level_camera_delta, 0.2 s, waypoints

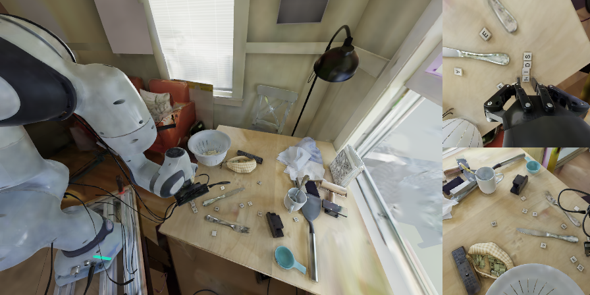R -174 690 355, -1 100 0, -87 -1 -50, 36. Camera 709, -1 68 73, 100 2 0

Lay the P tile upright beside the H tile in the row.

R527469495500499500499
